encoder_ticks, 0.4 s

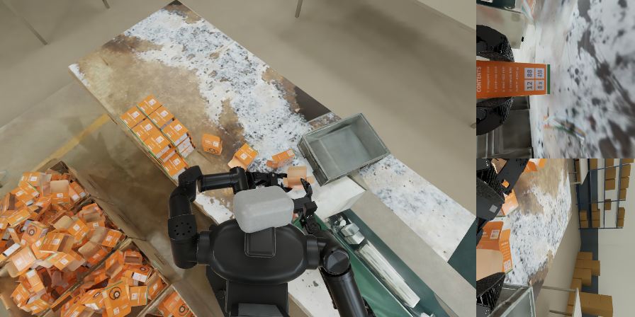R joints 59 -23 0 -150 -12 6 -4, 326 -180 248, 94 24 -22, 25 -97 0, 92. L joints -56 20 -95 -87 -132 -13 10, 353 -214 74, 6 -85 -53, 100 7 0, 46. Camera -9 51 1334, 37 2 -93, 4 -100 -1
2714,1781,2044,345,1913,2119,1999,92,1409,2277,967,1063,545,1902,2164,46

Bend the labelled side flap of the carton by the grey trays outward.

2714,1781,2044,345,1913,2119,1999,92,1422,2260,961,1104,533,1925,2171,44
